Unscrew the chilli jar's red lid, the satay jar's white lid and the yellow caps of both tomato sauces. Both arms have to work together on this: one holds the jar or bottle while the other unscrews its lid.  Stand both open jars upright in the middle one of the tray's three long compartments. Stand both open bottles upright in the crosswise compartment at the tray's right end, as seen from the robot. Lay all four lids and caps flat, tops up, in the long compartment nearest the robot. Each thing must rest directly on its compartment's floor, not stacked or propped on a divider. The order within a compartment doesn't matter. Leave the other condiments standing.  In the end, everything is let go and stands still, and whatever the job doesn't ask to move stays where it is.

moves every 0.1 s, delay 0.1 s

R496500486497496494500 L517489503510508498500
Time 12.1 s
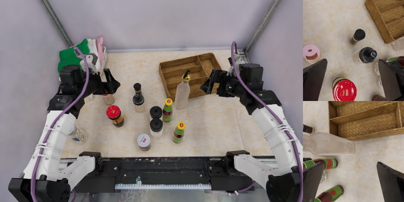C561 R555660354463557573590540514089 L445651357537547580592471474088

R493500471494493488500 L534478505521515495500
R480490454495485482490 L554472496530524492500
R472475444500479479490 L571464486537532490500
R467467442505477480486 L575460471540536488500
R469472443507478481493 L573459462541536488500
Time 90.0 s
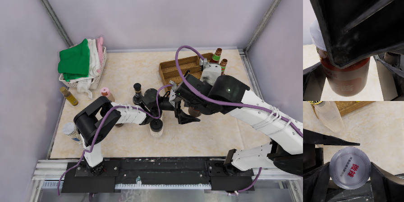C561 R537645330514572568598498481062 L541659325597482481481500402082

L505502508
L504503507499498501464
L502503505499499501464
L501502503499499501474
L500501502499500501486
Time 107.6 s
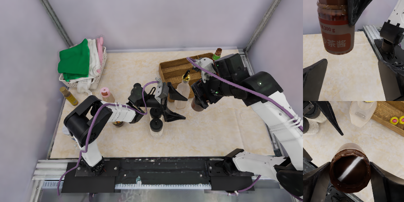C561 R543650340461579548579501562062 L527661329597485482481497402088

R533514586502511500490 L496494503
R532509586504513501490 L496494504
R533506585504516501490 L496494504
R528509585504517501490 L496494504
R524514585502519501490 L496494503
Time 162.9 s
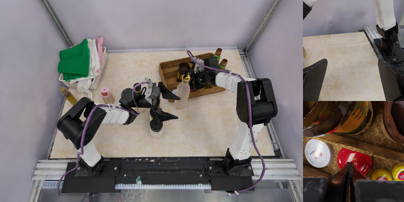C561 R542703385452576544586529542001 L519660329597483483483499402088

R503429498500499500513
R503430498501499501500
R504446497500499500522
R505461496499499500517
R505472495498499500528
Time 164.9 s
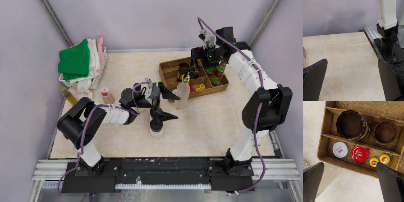C561 R545666389452572549586527544088 L519660329597483483483499402088

hold
hold
hold
hold
hold
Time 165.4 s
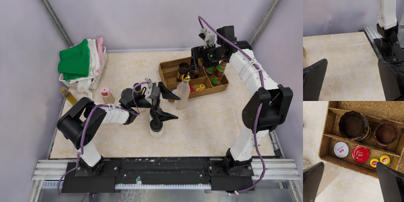C561 R545665389451572549585527545088 L519660329597483483483499402088

hold
hold
hold
hold
hold
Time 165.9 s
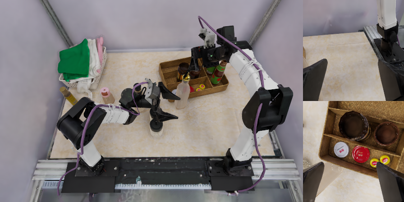C561 R545665389451572549585527545088 L519660329597483483483499402088

hold
hold
hold
hold
hold
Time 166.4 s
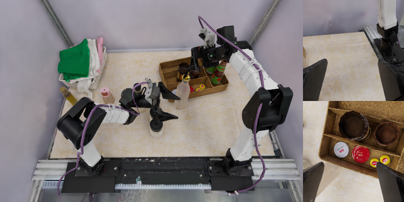C561 R545665389451572549585527545088 L519660329597483483483499402088

done
